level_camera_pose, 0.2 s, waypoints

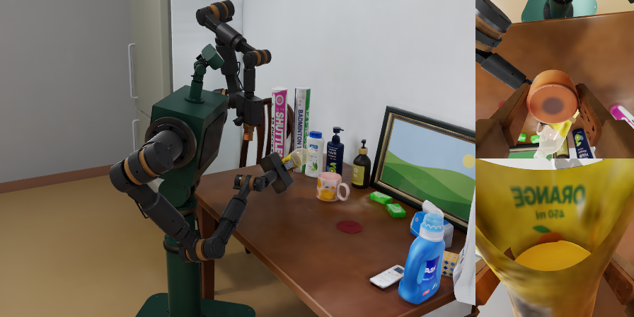R 188 715 1876, 40 10 91, 50 81 -30, 57. L 39 561 1776, -1 100 1, -39 -1 92, 31. Base. Head 25 50. Camera 870, 0 34 94, 100 0 0
R547679719540510591550581470057 L510640694499600501461499592031 B500500500 E500500

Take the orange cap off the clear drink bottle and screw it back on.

R540680711544511589565565460050 L510640694499600501462499592025 E500499
